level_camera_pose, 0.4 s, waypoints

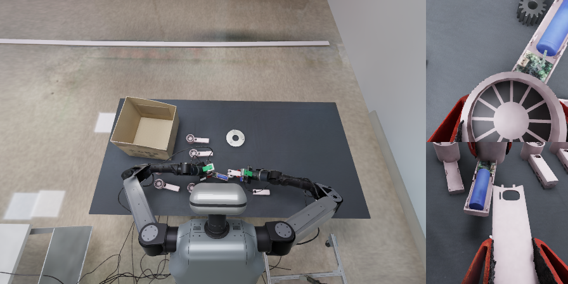R 181 1130 261, -80 55 22, 18 -13 97, 32. L -11 1156 277, 55 82 14, 25 0 -97, 58. Camera 1246, 1 92 39, 100 -2 0
R545783315420555522518487597032 L497789319555582514525500403058

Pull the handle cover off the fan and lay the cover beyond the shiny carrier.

R576788339418556512511495599000 L497789319555582514525500403017
